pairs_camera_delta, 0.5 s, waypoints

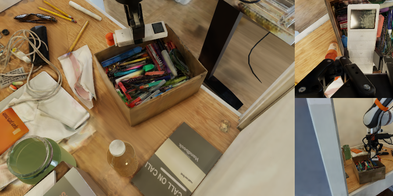R -28 -164 552, 6 45 89, 22 86 -46, 43. Camera 572, 0 -45 -89

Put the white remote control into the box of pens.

position x=-4 y=+63 z=+17 rotation rx=+1.2 ry=-7.3 rz=-15.4 grip=-40
